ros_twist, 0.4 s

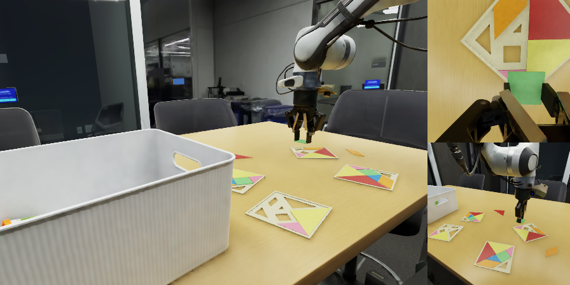R 620 -114 61, -2 1 -100, -98 -18 2, 41. Camera 26 535 273, 86 -45 -26, -47 -88 -2

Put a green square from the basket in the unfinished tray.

twist: {linear: {x: 0.007, y: -0.042, z: -0.041}, angular: {x: 0.00, y: 0.00, z: -0.01}}
gripper: {position: 0.001}
